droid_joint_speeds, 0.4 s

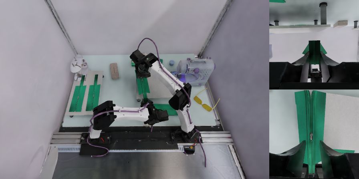R joints 41 124 133 -77 18 30, 367 -21 211, 49 2 -87, 13 -99 5, 35. L joints -80 113 84 -59 -49 95, 213 -35 145, 75 11 -66, -12 99 2, 25. Camera -183 19 958, 51 2 -86, 0 -100 -2

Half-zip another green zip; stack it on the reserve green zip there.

[-0.02, -0.77, -1.06, 0.42, -0.08, -0.20, 0.59, -0.02, -0.05, -0.05, -0.02, 0.05, -0.21, 0.85]
